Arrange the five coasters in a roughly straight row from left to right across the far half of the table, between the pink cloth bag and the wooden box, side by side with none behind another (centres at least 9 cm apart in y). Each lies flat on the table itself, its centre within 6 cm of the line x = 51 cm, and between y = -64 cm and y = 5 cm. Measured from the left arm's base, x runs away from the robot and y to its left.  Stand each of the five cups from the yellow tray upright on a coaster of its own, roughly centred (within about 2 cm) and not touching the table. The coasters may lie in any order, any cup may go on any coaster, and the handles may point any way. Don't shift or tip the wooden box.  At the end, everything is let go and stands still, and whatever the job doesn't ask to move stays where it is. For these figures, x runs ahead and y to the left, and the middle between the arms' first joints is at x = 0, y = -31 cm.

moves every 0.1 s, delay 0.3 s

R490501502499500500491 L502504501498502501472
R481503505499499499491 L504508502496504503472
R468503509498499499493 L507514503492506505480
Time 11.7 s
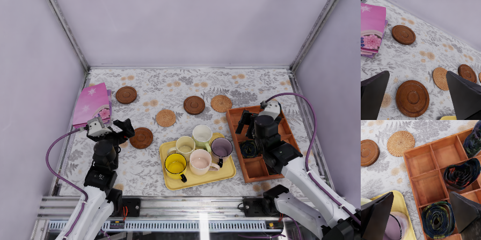C559 R569700368506545589598512487087 L437696367487509599589458516088

R462500513499500499500 L510517504490508507500
R467491516 L509514504491508507500
R466486517503503501500 L509510504492509508500
R466482518505504502500 L509506505493510508500
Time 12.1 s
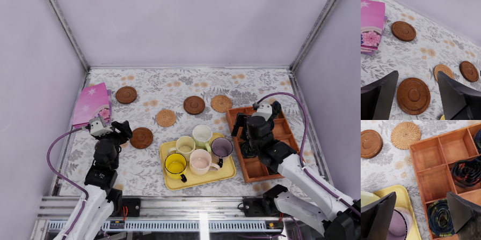C559 R561705368503551586599508492079 L439700367489515598591461516060

R459483521504504502500 L510505506493511508500
R471488515504504502500 L507499506496509506500
R472490515503504502500 L508499507496509506500
R471490515503504501500 L508499507496509507500
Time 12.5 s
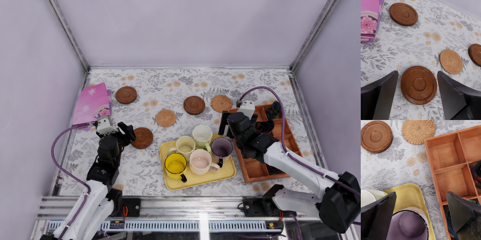C559 R550706371502553585600506494079 L441707368495525597594468514060

R460489518503503501500 L510500509494510508500
R469491513502502500500 L507498508496508506500
R472494511501503500500 L508498507496509506500
R472493512501503499500 L508500507496510506500
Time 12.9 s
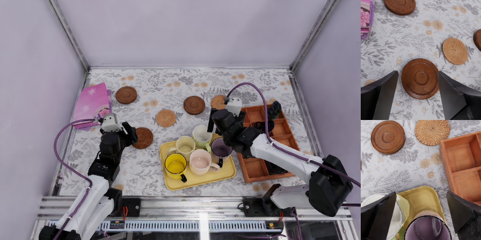C559 R537707375501554584600506494079 L443712369501535594596475509060

R462492515501503499500 L509500509495511507500
R471494511 L507496509497508506500
R473496510500502498500 L507499508497508506500
R473496511500502498500 L508501508496509507500
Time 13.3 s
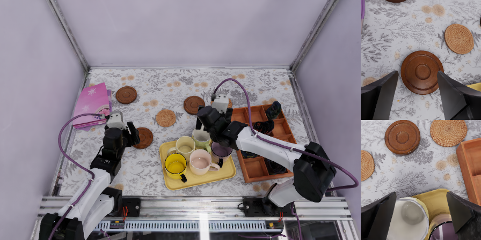C559 R526707378501556583600506495079 L446716369506544590598481503060

R463495515500502498500 L510501509495511507500
R472496510 L510498509497509505500
R473498508500502498500 L511500509496510506500
R476497508500502498500 L511501509495511506500
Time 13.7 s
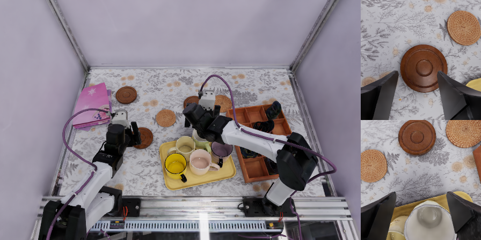C559 R516709381500558582600505497079 L447722370508553584599487499060

R470494512500502498500 L512502510494511506500
R476496509 L511499508496510505500
R483498506500502497500 L510499507497510505500
R488497505500502497500 L510499507497509504500
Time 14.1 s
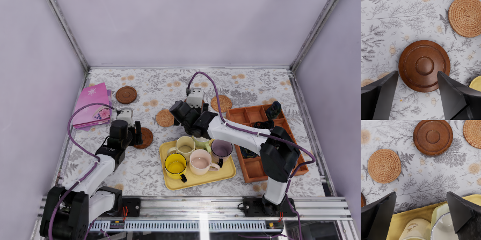C559 R505710384499560580600505498079 L448726371510561579599492493060

R487495506501502498500 L510499508497509504500
R488495506501502498500 L510498508498508503500
R491496504501502498500 L509496508499508503500
R494496503502502498500 L508494508500507502500
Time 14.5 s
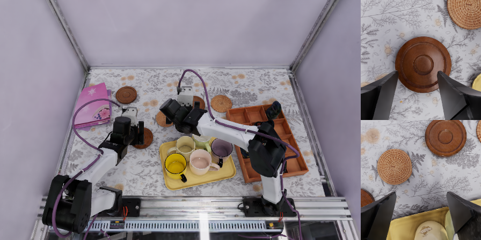C559 R499711385499561579600504498079 L450729372512567574599496488060

R498494503502502498500 L508495508500507502500
R500494502502502498500 L509496508499507502500
R500492503503502498500 L510498508498507503500
R500493503503502499500 L510497508498507503500
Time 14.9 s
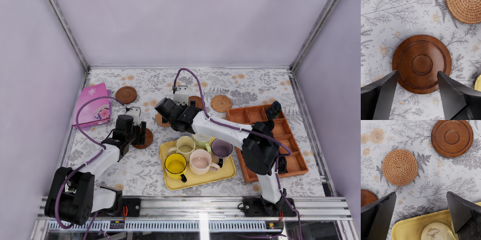C559 R496712386500562578600503498079 L451731372513569571599498484060

R500493503503502499500 L508495507500506502500
R501494503502502499500 L505493506501505501500
R501495502 L504491506502504500500
R501498501 L505491507502504500500
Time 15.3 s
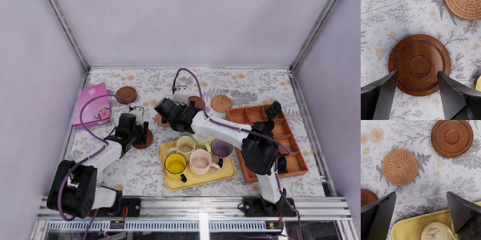C559 R496711386500562578600502498079 L452733372514573567598500480060

L505490507502503499500
L505490507502503499500
L504491506502503499500
L503495503
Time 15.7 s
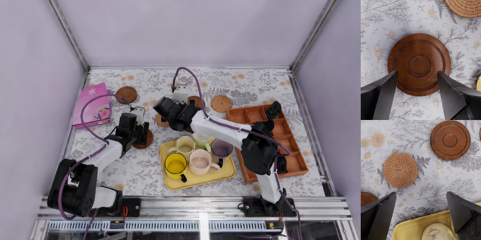C559 R496710387502561580600502497079 L452733372514573566598501479060

L502499501
hold
hold
hold
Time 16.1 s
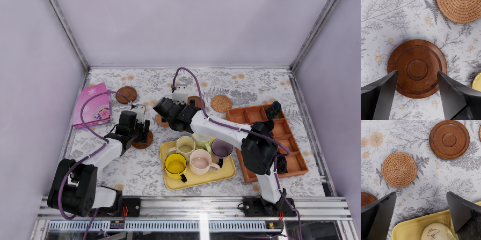C559 R497710386502561579600501496079 L454731374517572567597500476060

L498507502500498500500
L496515504
L496519504
L497519504
L496516501502498500500
L496514499502498500500
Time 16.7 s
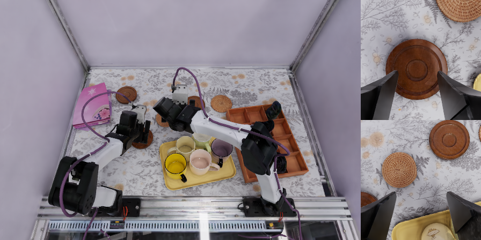C559 R497710386502561579600501496079 L454733374516573566597500476060

L495512499502498500500
L495512499
L495513498
L495513497
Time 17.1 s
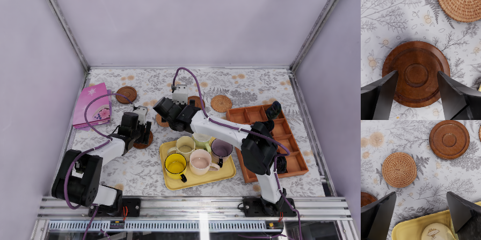C559 R497710386502561579600501496079 L454737375517573566597500475060

L494511501
L492509505
L489509513499497500500
L486509519498497501500
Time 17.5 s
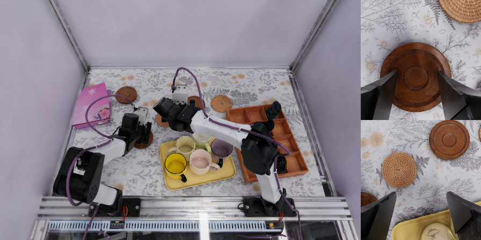C559 R497710386502561579600501496079 L455738376517572568597500475060

L484509528497497501500
L484510532497497501500
L483510535497498501500
L482510536497498501500
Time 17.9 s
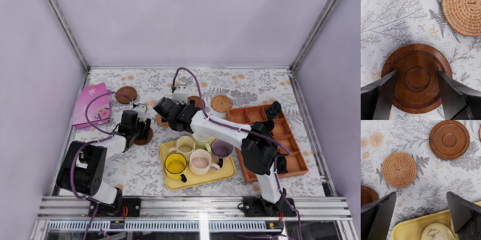C559 R497710386502561579600501496079 L453738382517570569597500477060

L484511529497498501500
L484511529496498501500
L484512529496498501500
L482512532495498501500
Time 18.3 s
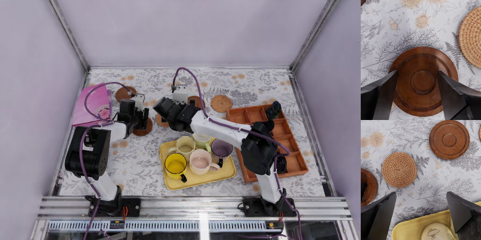C559 R497710386502561579600501496079 L449738398515569570598500479060

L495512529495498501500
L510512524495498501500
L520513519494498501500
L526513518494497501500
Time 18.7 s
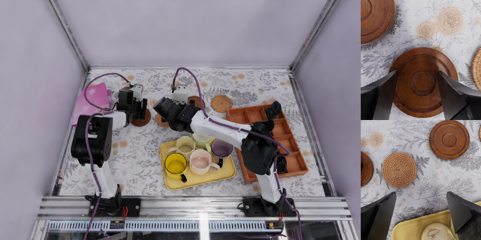C559 R497710386502561579600501496079 L447738411515569571598500480060

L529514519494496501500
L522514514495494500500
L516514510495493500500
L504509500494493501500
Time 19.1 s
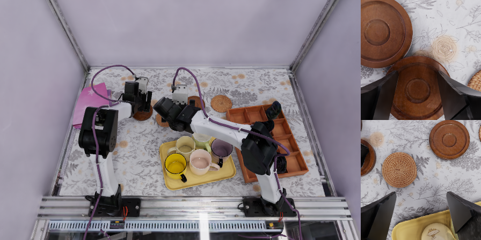C559 R497710386502561579600501496079 L454738420516569571597501477060

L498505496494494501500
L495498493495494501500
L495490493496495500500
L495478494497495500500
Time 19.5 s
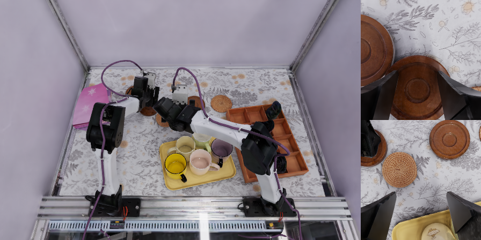C559 R496710386502561579600501497079 L461738425516570570597500478060

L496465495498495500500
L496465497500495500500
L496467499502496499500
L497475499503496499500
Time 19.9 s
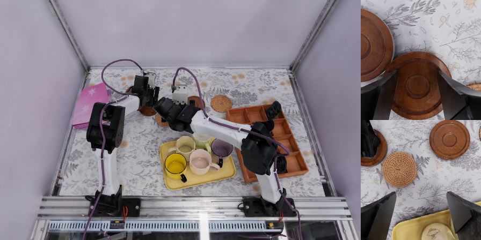C559 R496710386502561579600501497079 L460738424515574566598500478060

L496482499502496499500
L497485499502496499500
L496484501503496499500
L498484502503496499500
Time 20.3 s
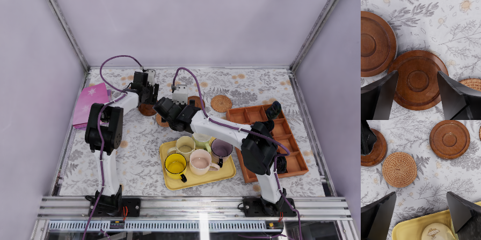C559 R496710386502561579600501497079 L460733424514574566598500479060

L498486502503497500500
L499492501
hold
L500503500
